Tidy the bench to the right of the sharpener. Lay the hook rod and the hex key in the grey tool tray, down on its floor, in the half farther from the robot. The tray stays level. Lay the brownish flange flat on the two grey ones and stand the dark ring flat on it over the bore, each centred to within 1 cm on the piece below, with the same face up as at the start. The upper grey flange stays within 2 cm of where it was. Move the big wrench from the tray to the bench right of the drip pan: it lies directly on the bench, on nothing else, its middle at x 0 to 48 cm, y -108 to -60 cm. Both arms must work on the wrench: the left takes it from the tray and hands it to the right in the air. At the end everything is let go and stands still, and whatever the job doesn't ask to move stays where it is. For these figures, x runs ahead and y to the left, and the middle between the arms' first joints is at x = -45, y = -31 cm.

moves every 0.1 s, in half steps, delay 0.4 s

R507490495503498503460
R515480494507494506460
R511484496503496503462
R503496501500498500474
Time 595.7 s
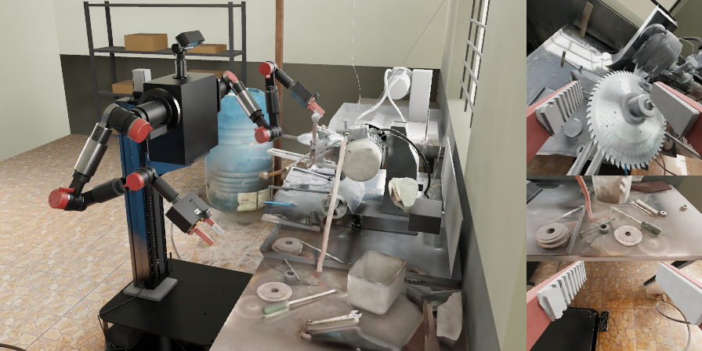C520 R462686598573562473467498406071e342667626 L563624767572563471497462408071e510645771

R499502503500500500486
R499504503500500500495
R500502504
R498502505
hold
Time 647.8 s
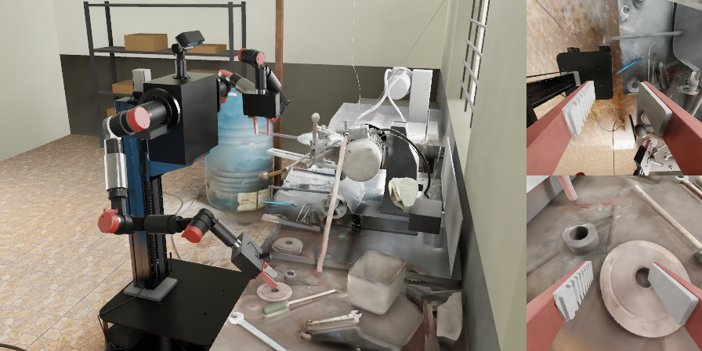C520 R508713580569572498499498400056e389675600 L498634725504599510592500461045e518610760

R501508502
R500508500
R500506500
R501506502
R500506500
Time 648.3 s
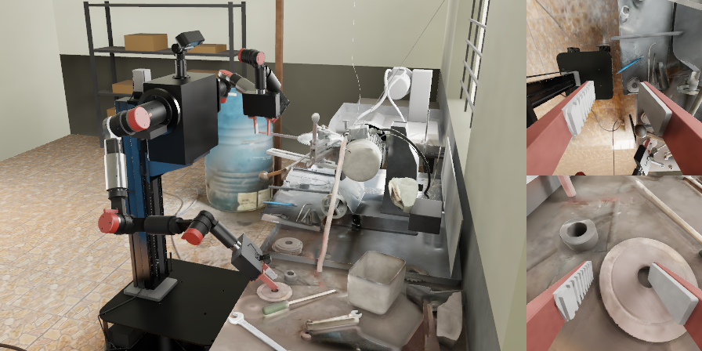C520 R508715580569572498499498400056e389675601 L498634725504599510592500461045e518610760

R500506500
R500506500
R500506500
R500506500
R501508502
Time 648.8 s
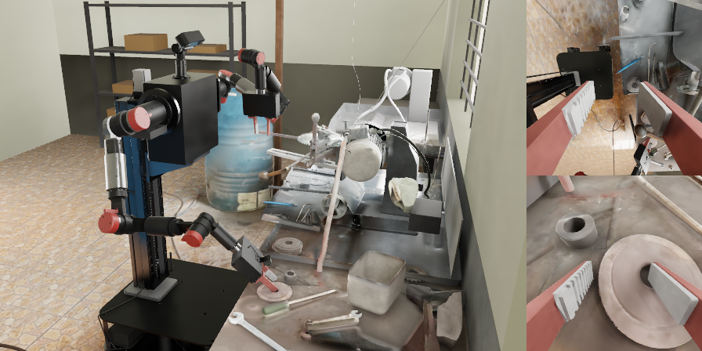C520 R508717580569572498499498400056e389675601 L498634725504599510592500461045e518610760

R501508502
R500500500
R500500500
R498504501
hold
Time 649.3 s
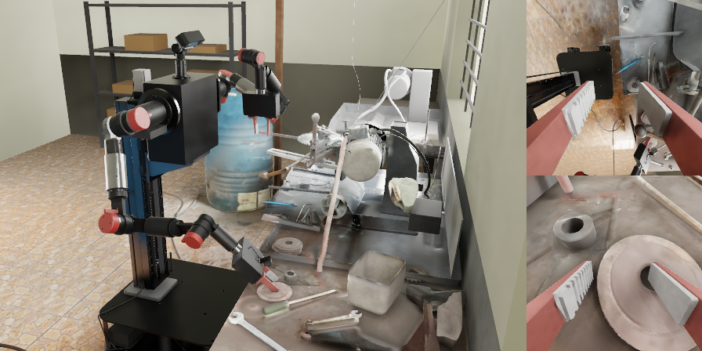C520 R509717580570571498498498400056e389675601 L498634725504599510592500461045e518610760

R500502500500500500474
R500502500500500500474
R498502501500500500484
R498504501500500500487
R500504500500500500487
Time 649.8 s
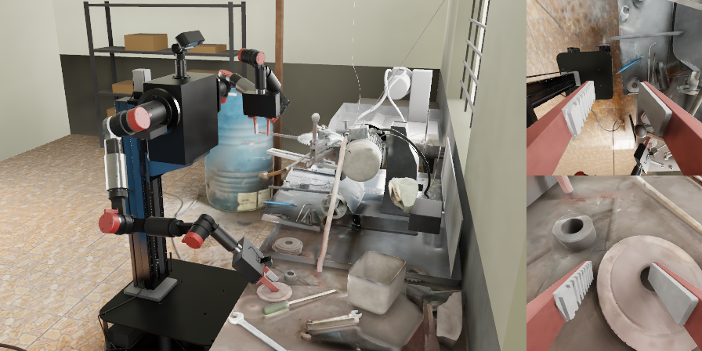C520 R509717580570571498499499400051e389675602 L498634725504599510592500461045e518610760

R500502500500500500487
R497478499
R496454500
R514436520493496505490
R533422539485494506490
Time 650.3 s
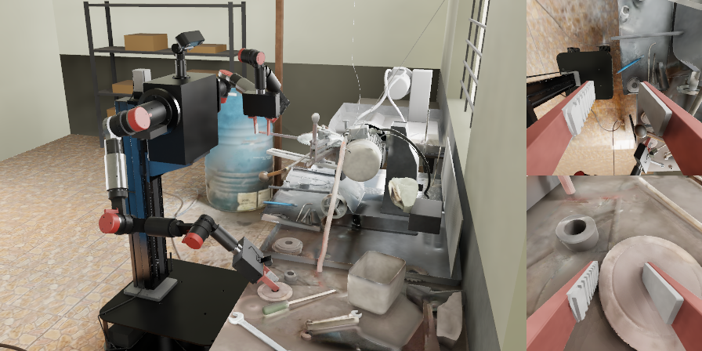C520 R510717580571571498499499400043e390675602 L498634725504599510592500461045e518610760

R540416545484494504490
R537418544485492506490
R524452523490496502490
R508486505
hold
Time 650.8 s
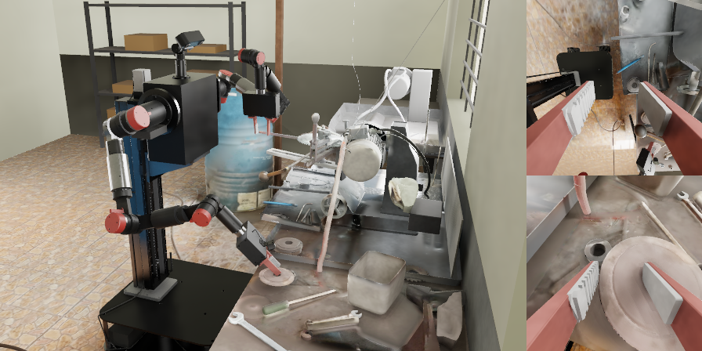C520 R512704586567574496501493400043e395674600 L498634725504599510592500461045e518610760

hold
hold
R513514564504488500490e507508519
R531540710515464499490e518524566
R530540819519448495490e522532601
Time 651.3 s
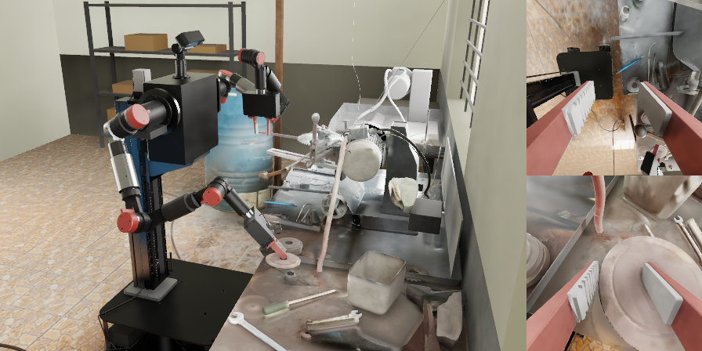C520 R516696591566575493503488401043e404674602 L498634725504599510592500461045e518610760

R510518765517458494490e516522584
R501502613508482497490e508508538
R501500515
hold
hold
hold
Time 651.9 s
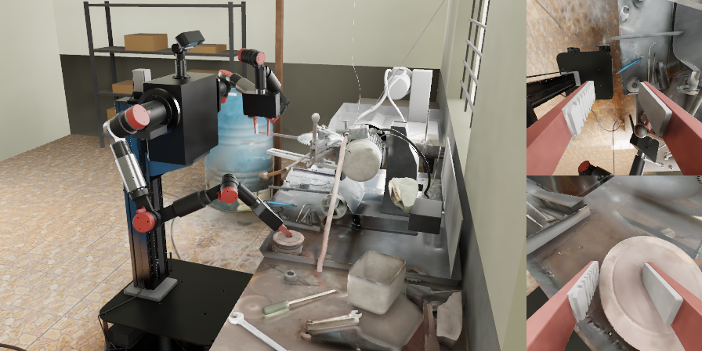C520 R520702644566572522533499406043e407678616 L498634725504599510592500461045e518610760

hold
R501512502e494502502
R501534502e487504505
R500538500e484504504
R500520500e492502503
R500504500
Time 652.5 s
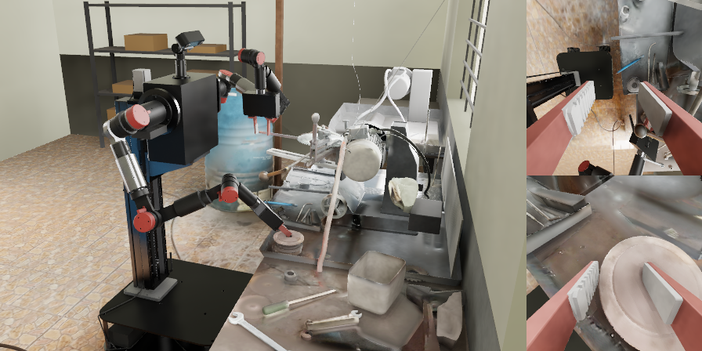C520 R520703644566572522533498406043e407678617 L498634725504599510592500461045e518610760

hold
hold
hold
R499502498501502502514
R499502498500502500510
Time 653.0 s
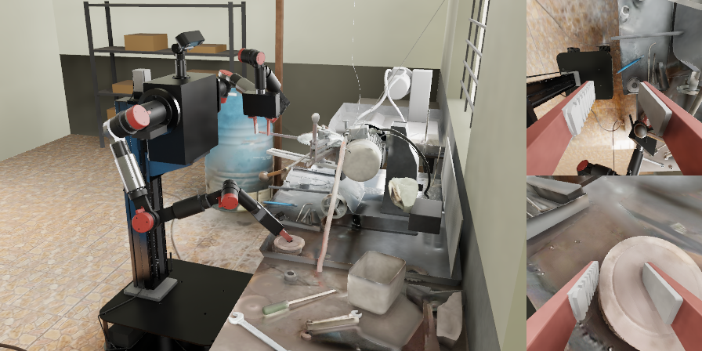C520 R521708644566572522534497406043e406679617 L498634725504599510592500461045e518610760

hold
hold
hold
hold
R501468502
R501438502
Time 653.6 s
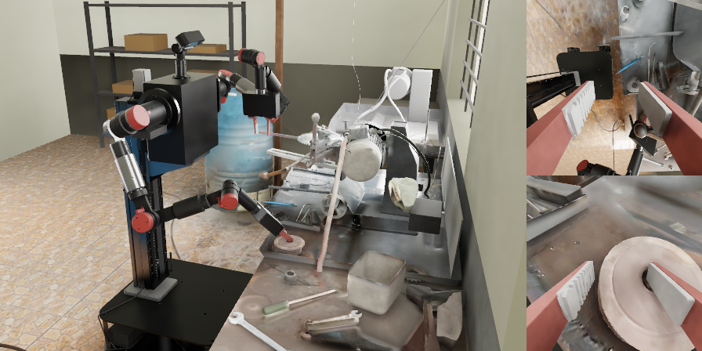C520 R521708644566572522533498406053e407678617 L498634725504599510592500461045e518610760

R516442479503496509505
R525458459505494519505
R531456452505496519509
R532456454505494519507
R518474474504496511500
R506492493
hold
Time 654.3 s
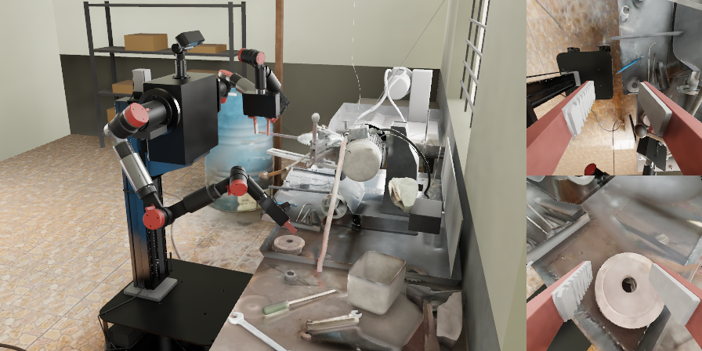C520 R524696639558577525536504407059e418674613 L498634725504599510592500461045e518610760

hold
hold
R493538417493522511500e491496476
R464600258480564533500e475484432
R444600226475570537500e472480425
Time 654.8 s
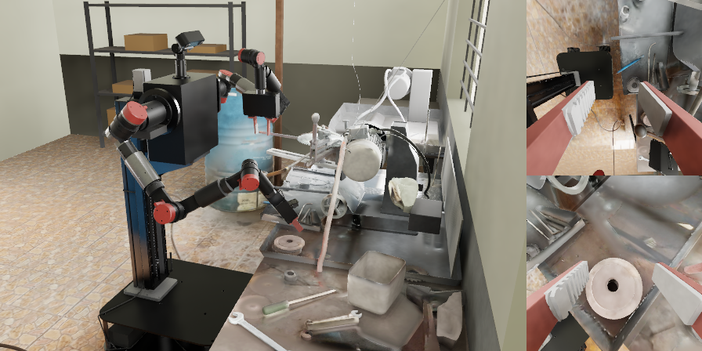C520 R528691634553580528537508407064e427667608 L498634725504599510592500461045e518610760

R465540366487534516500e487488464
R494504477498506501500
hold
hold
hold
R504520500e500502504
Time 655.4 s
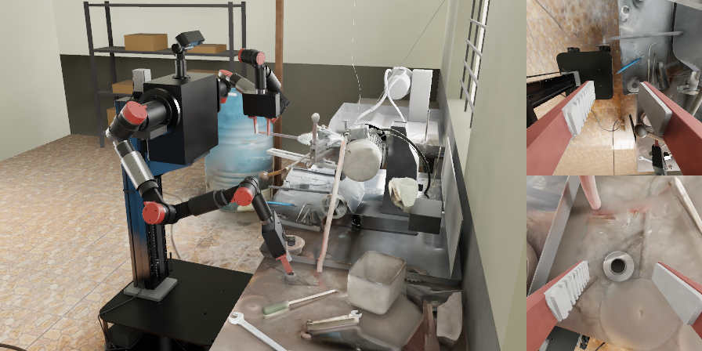C520 R520707592541591499499500400064e424665598 L498634725504599510592500461045e518610760

R513558500e498508511
R511566500e497510514
R504534499e498504507
R500506500
hold
hold
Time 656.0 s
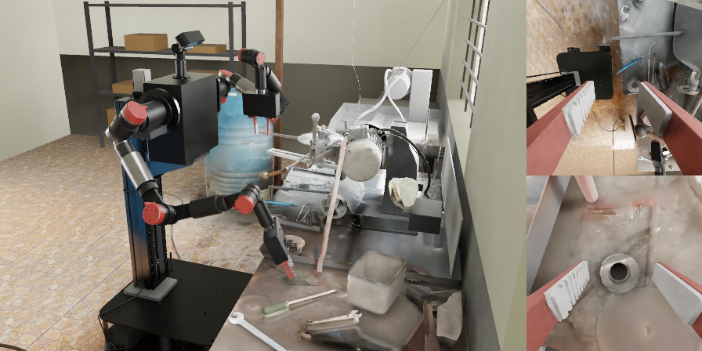C520 R522715592541591500499500400064e423666599 L498634725504599510592500461045e518610760

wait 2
R500500500500500500466
R500500500500500500466
R500500500500500500476
R500500500500500500488
R500502500500500500488
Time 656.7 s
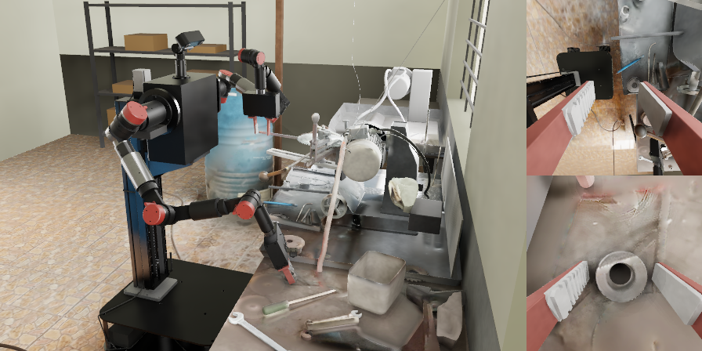C520 R522717593541591500499500400059e423666600 L498634725504599510592500461045e518610760

R500500500500500500488
R500458500
R500420500
R505432519498500501490
R504458539495498504490
R504464545495498504490
R506464545497498503490
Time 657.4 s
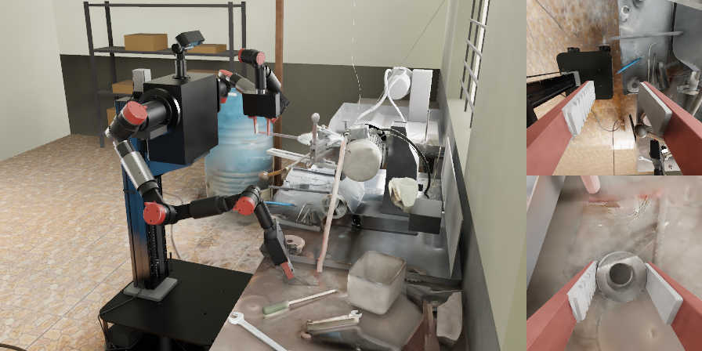C520 R521712593541591500500500400043e424666600 L498634725504599510592500461045e518610760

R503480526
R502494506
hold
hold
hold
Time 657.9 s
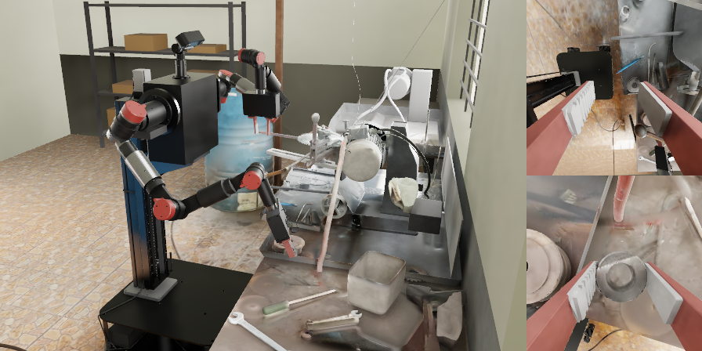C520 R522700602538592498501497400043e430663602 L498634725504599510592500461045e518610760

R505502571501480497490e505506519
R506504702505442496490e514516555
R496502725508436497490e518516561
R493498609504472499490e507508531
R498498518
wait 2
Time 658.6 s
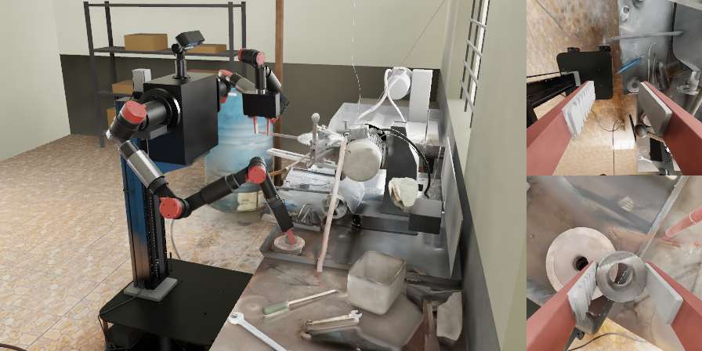C520 R523700629539592510527499404043e433664607 L498634725504599510592500461045e518610760

hold
R502514499e494504500
R504538494e485510501
R504540492e485510501
R500520496e491506499
hold
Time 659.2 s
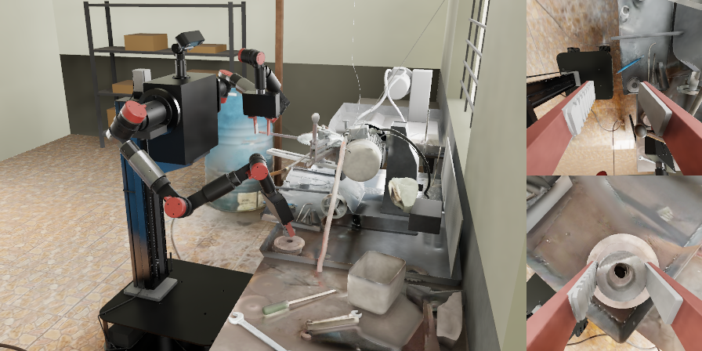C520 R523700637539591513533500406043e433665611 L498634725504599510592500461045e518610760

hold
hold
hold
R501500502500500500516
R500500500500500500516
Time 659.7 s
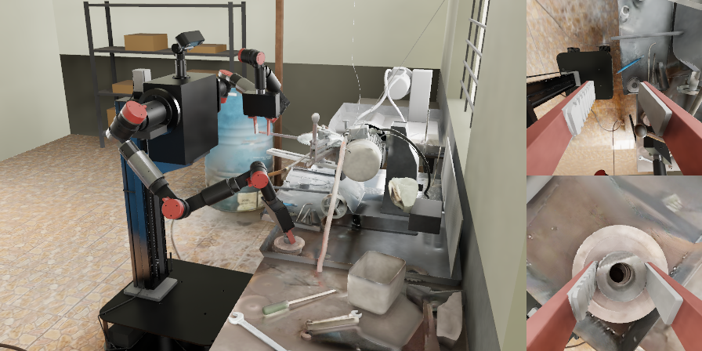C520 R523706636538592513533500406043e431666612 L498634725504599510592500461045e518610760

R500500500500500500509
hold
hold
hold
R500468500
R500440500
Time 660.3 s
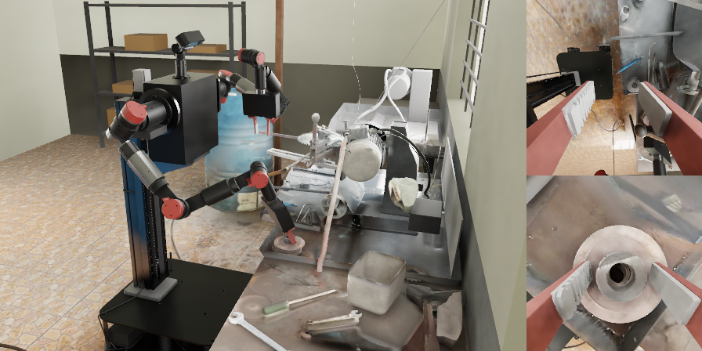C520 R523706636538591513533500406058e432666611 L498634725504599510592500461045e518610760

R477438500
R449446502
R441450502
R441450502
R467472502
R494496500
hold
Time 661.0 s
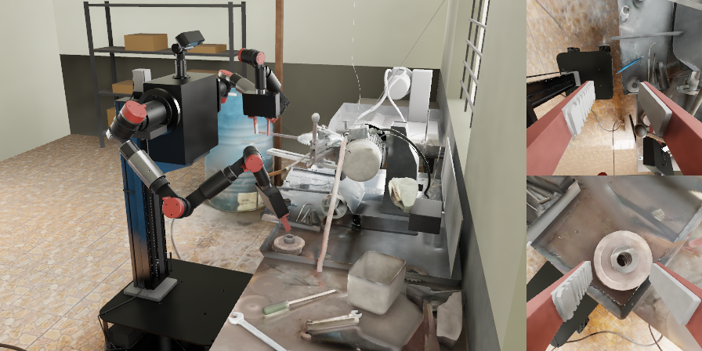C520 R516692636539591513533499406058e433664610 L498634725504599510592500461045e518610760

hold
hold
hold
hold
hold
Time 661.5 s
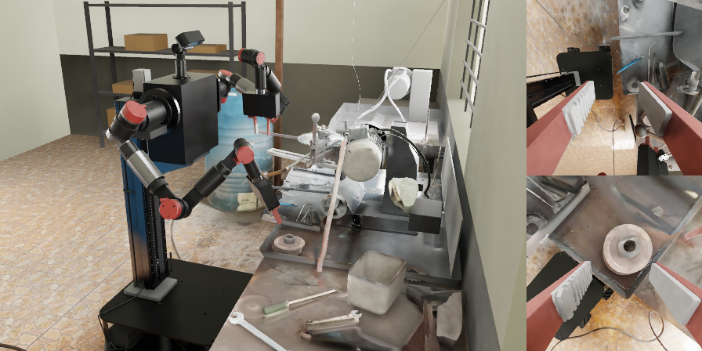C520 R510687637539591514534500406058e432665608 L498634725504599510592500461045e518610760

hold
hold
hold
hold
hold
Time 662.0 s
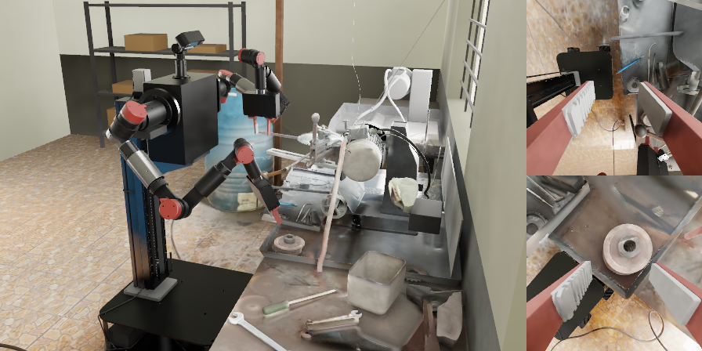C520 R510687637539591513534500406058e432665608 L498634725504599510592500461045e518610760

hold
hold
hold
hold
hold
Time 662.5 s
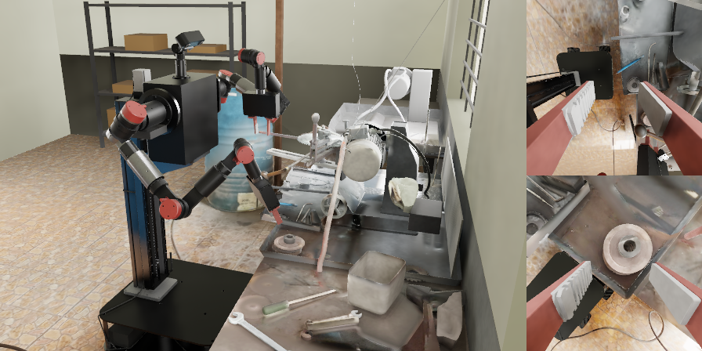C520 R510687637539591513533500406058e432665608 L498634725504599510592500461045e518610760

done
